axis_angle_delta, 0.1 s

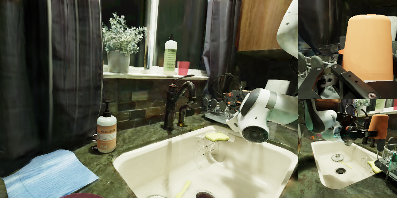R 457 -232 160, 48 -87 13, -87 -48 2, 74. Camera 126 600 296, 81 -55 -19, -55 -83 6

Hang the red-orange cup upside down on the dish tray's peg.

position: 0.7 -0.1 -1.0; rotation: -0.88 -0.47 -0.01 1.5; gripper: 3.4
